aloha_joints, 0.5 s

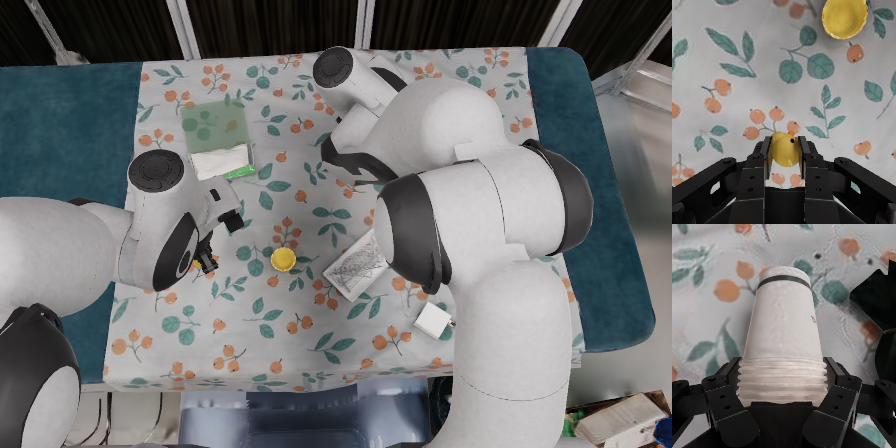R joints 8 41 3 -102 -44 147 52, 679 -158 39, 25 -30 -92, -77 -64 0, 69. L joints 0 0 -12 -158 3 159 0, 386 171 88, 2 2 -100, -86 -51 -2, 23. Camera 30 -48 1080, 38 -2 -92, -1 -100 2
[0.006, 0.002, -0.213, -2.759, 0.053, 2.777, -0.007, 0.27, 0.134, 0.715, 0.057, -1.785, -0.763, 2.568, 0.907, 0.81]

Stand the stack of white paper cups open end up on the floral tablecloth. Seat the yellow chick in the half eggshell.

[-0.091, 0.084, -0.280, -2.645, 0.055, 2.722, -0.376, 0.00, 0.134, 0.713, 0.057, -1.788, -0.763, 2.568, 0.908, 0.81]
